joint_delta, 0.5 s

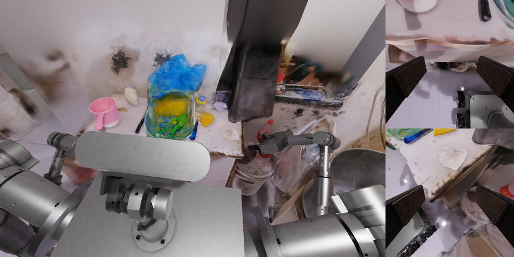R joints 106 -91 -62 -104 55 95 -38, 481 -314 284, 40 56 -72, 74 -67 -11, 78. L joints 93 113 -87 -136 7 94 -12, 368 446 280, 57 0 -82, 3 -100 2, 78. Camera -116 -74 982, 68 10 -72, 14 -99 0

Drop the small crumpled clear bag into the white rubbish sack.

R716502419718407581303500 L504500496501496496503500
